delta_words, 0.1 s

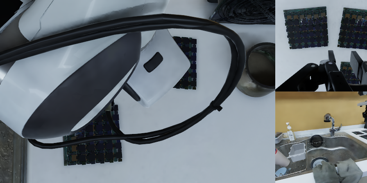R 12 540 151, -1 100 0, 1 0 100, 28. Camera 699, 12 97 23, 99 -12 0

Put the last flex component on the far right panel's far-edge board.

R right 3 up 7 near 2 tipright 1 close 1
